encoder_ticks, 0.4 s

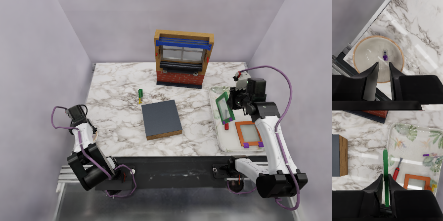R joints 1 60 64 -46 -8 -6, 286 -277 237, 74 15 -66, 20 -98 -1, 10. L joints 32 68 37 -29 -11 -11, 200 462 58, 30 42 -86, 72 -69 -8, 23. Camera -167 47 949, 50 -1 -87, -2 -100 0
2065,2732,2782,1526,1961,1977,10,2407,2824,2474,1714,1924,1928,23

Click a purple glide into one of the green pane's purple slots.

2065,2732,2782,1526,1961,1977,0,2410,2849,2421,1816,1914,1922,22
